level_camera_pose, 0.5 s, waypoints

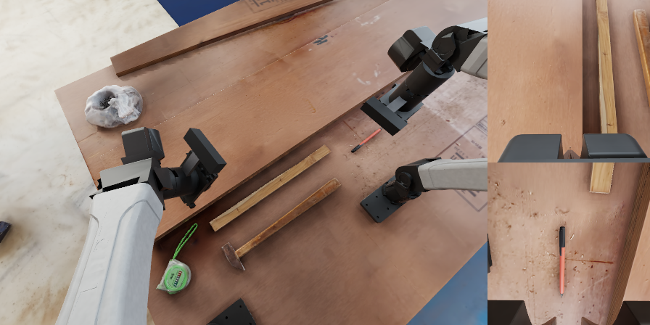R 403 491 343, 1 100 0, -61 0 79, 28. L -95 507 139, 51 78 36, 61 -3 -80, 0. Camera 584, 0 93 38, 100 0 0
R601623336501600500439500579028 L476627285551578536561497420000

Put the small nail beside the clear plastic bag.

R601623336500600500439500579030 L476625287551577538560500420000
